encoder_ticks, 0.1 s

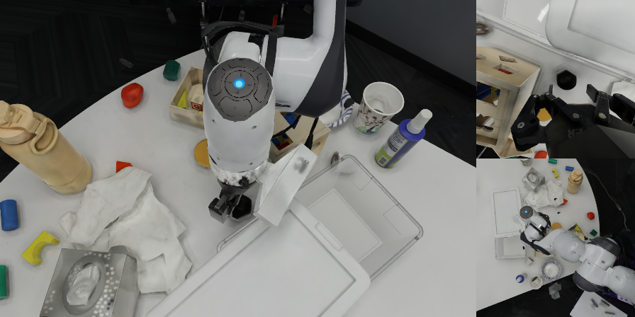R joints 7 59 -9 -85 13 143 112, 693 -15 83, 0 0 -100, 85 -53 -1, 76. Camera 919 -13 704, -45 0 -89, -2 100 0
2125,2716,1943,1081,2197,3676,3323,76

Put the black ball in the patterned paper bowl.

2122,2748,1945,1117,2196,3671,3326,76
